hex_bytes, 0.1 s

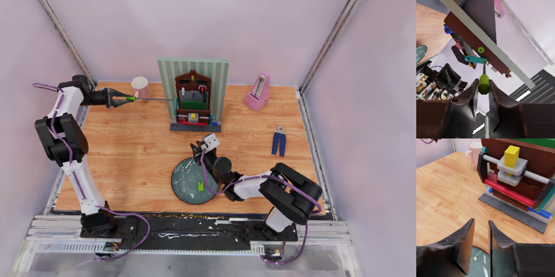R -34 759 418, -55 -1 83, 83 1 55, 19. L -305 702 596, 89 32 33, 1 -73 69, 15. Camera 917, 2 86 50, 100 -2 0

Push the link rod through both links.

800800800800800800C438097FC8087FC80B7F5FFF
